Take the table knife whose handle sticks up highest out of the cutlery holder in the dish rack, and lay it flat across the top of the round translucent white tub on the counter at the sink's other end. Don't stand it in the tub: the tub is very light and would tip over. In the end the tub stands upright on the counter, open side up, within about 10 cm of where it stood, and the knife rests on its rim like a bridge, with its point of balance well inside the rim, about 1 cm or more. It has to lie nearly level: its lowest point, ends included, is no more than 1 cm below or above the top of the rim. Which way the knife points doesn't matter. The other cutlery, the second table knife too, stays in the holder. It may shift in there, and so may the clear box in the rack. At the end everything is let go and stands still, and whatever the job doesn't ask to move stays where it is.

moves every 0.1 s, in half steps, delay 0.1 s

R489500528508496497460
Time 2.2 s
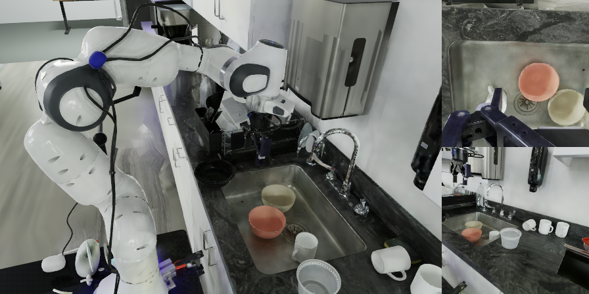C532 R524641461492600501470496595085e429559397

R480498558514490496460
R469498581520486494464
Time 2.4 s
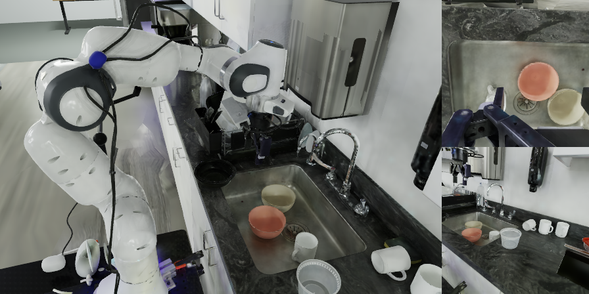C532 R524641464493600503469495595071e429559397

R462500593524484492474
R459502592525484491484
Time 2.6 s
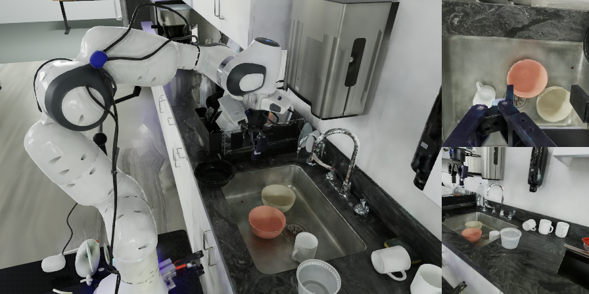C532 R522641471494600508465491593051e429559396

R458502588525484491494
R457500586527484490500
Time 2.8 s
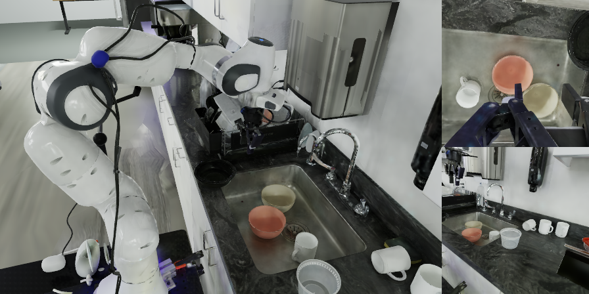C532 R519641479496599513461486591045e428559396

R457498586527484490500
R458498583527484490500
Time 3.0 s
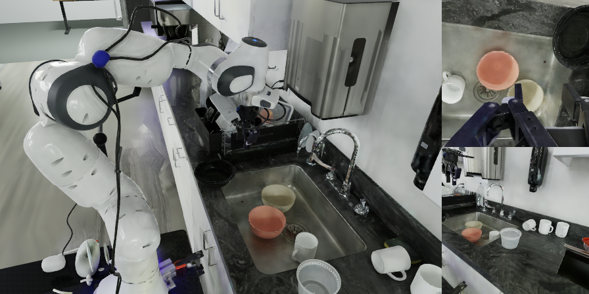C532 R517641486497598519457481588045e428559395

R458498583527484490500
R458498583527484490500
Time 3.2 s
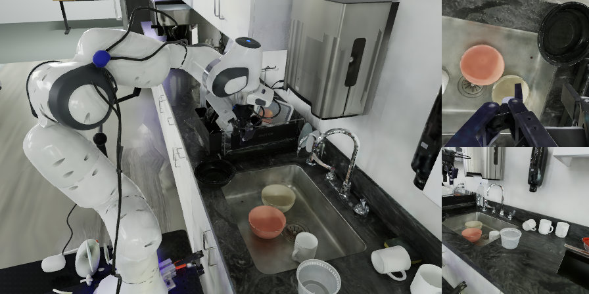C532 R514641493499597525453477585045e428559395

R458498583525484491500
R458498583526484493500
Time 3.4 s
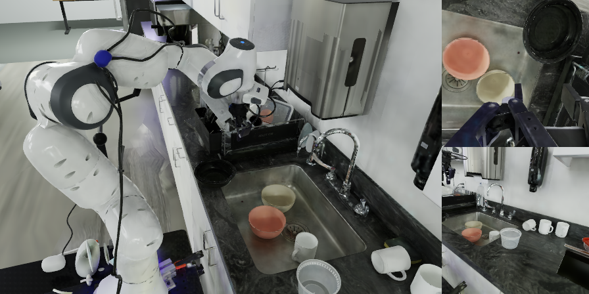C532 R511640500500595531449473582045e428559395

R460500587526484493500
R463502587526484493500
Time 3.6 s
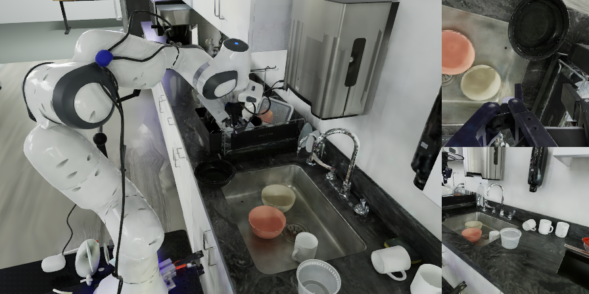C532 R508640506500593537446469578045e428559395

R464504589525484491500
R465504591525484491500
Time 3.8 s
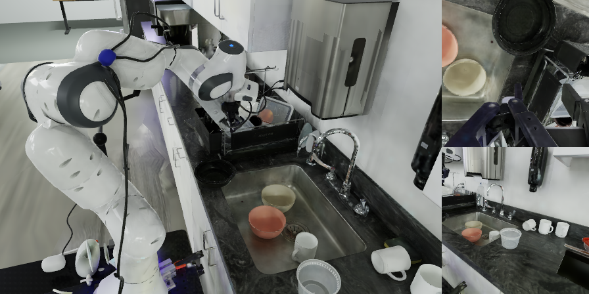C532 R505639513501590543442465574045e429559395

R465504591524484492500
R465502591525484494500
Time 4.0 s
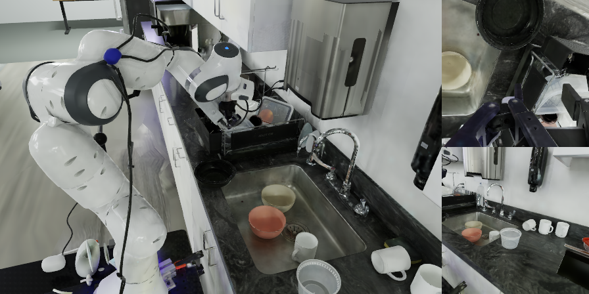C532 R503639520501587549438462569045e431559396

R466502592525484494500
R469500593526484493500
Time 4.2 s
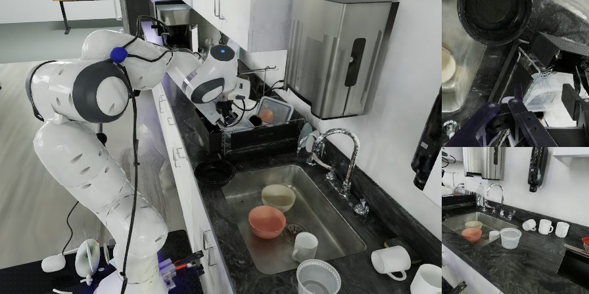C532 R500640526500584554435459564045e433559398

R468498596525484491500
R468496599525484491500
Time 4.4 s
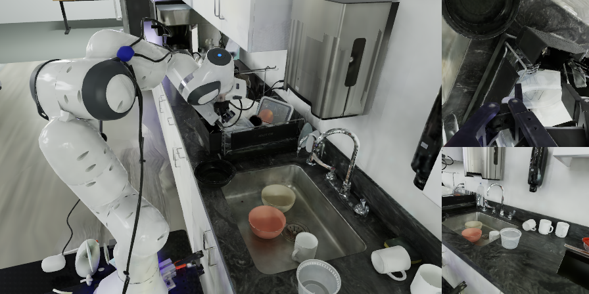C532 R497640533500581559432457559045e435558400

R470496595524484492500
R480496574518488495500
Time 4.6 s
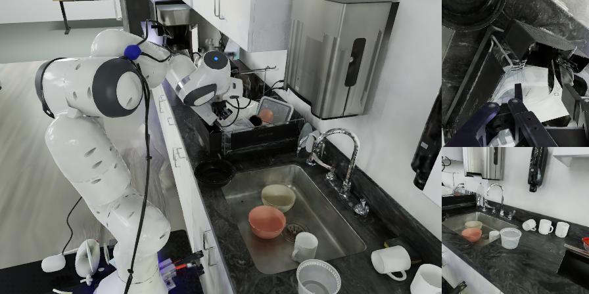C532 R494639539499577564429455554045e437558402

R486496563516490495500
R490496556514490496500
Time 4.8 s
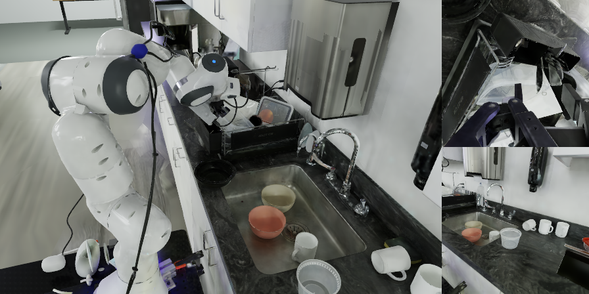C532 R493640544499575566427454550045e439558404

R488494552514492496500
R488494548512492497500
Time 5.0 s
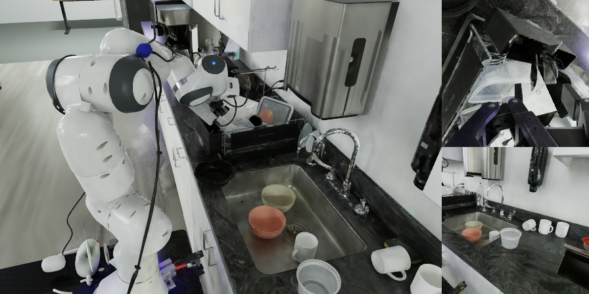C532 R492640547498573568425453547045e441558406

R491496541510494496500
R492496536510496496500
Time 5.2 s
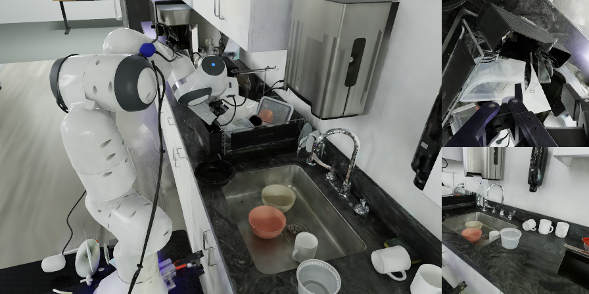C532 R491639550497572570424453545045e442559408

R494496532508496497500
R493496530508496497500
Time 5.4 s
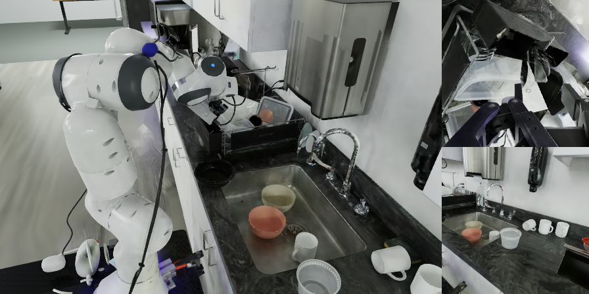C532 R490639552497571571424453544045e443559409

R495496529508496497500
R494494528508496497500
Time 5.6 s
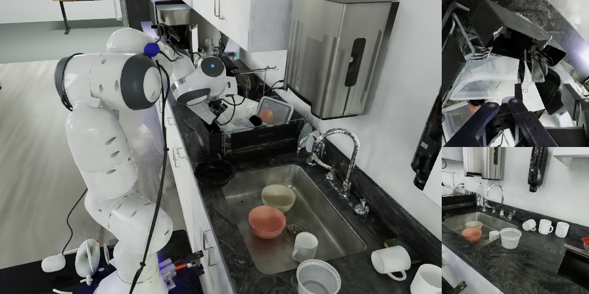C532 R490639553496570572423452542045e443559410

R497496521506498498500
R498496515
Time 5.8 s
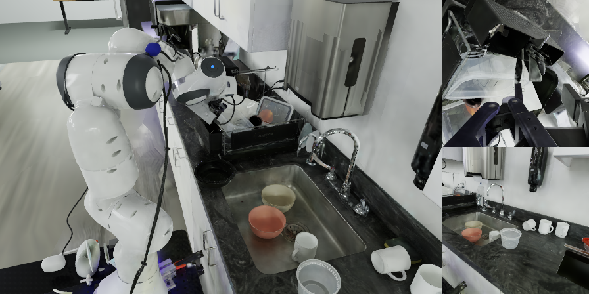C532 R489639554496569572423452542045e444559411

R500496512
R499496510
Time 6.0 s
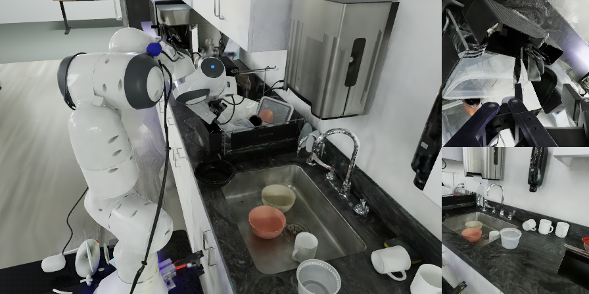C532 R489639555496569572423452541045e444559411

R498496508
R499496506
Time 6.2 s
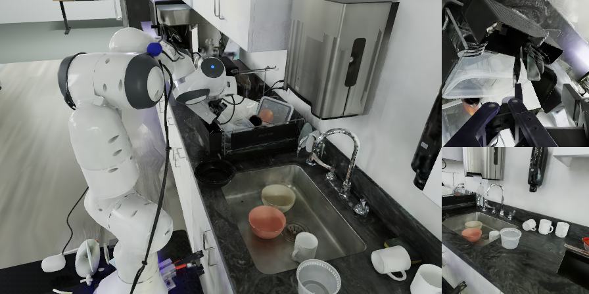C532 R489639555496568573422452541045e444559411

R500498504
hold
